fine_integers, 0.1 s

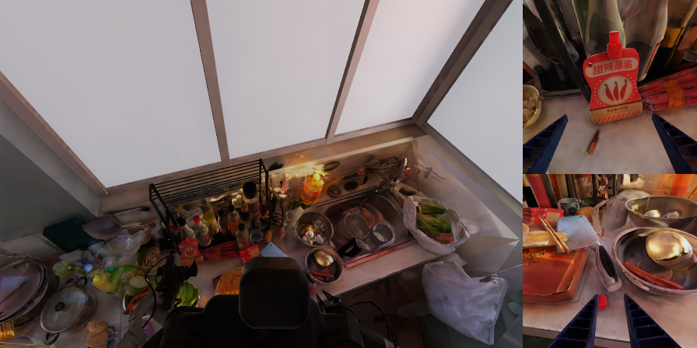R 179 -274 63, 84 41 -35, 43 -90 0, 32. L 306 362 134, 80 1 -60, -1 -100 -2, 103. Camera -50 6 1248, 62 -1 -79, -1 -100 1
17947,-27413,6348,-23319,-5310,-16187,3229,30649,36155,13407,-27940,259,-14053,10340

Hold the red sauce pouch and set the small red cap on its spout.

17611,-27331,5817,-23317,-5312,-16181,3218,30666,36154,13420,-27931,258,-14053,10340
